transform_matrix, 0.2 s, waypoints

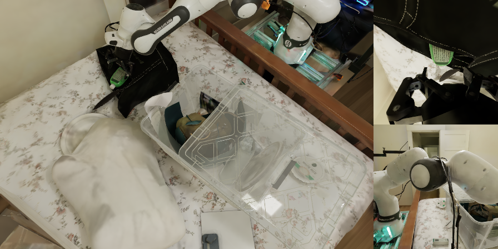R 727 -465 107, 47 -5 -88, -28 94 -20, 88. Camera 1008 339 1123, -30 -33 -89, -74 67 0
matrix: -0.838 -0.276 0.471 0.727 -0.338 0.940 -0.050 -0.465 -0.429 -0.201 -0.881 0.107; gripper: 0.088

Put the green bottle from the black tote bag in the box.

matrix: -0.824 -0.270 0.498 0.742 -0.340 0.939 -0.053 -0.471 -0.453 -0.213 -0.866 0.075
